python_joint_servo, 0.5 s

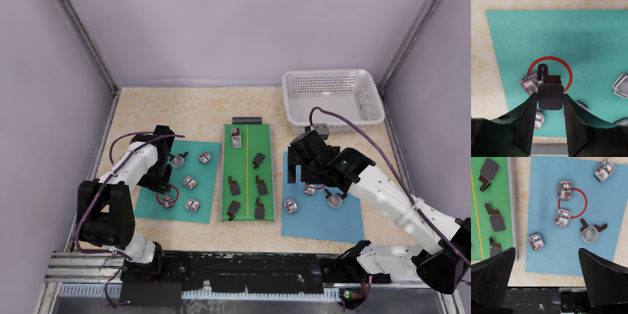R joints 43 70 66 -56 25 35, 238 -162 184, 59 -1 -80, 0 -100 1, 87. L joints -7 88 60 -63 -21 -92, 253 301 69, 1 36 -93, 100 -9 -3, 33. Camera -157 25 954, 51 3 -86, 1 -100 -3
right.servo_j([0.746, 1.229, 1.154, -0.983, 0.441, 0.618])
right.gripper.move(0.087)
left.servo_j([-0.117, 1.544, 1.046, -1.104, -0.367, -1.610])
left.gripper.move(0.033)

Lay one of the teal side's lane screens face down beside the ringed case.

left.servo_j([0.127, 1.473, 0.838, -0.959, -0.386, -1.675])
left.gripper.move(0.018)
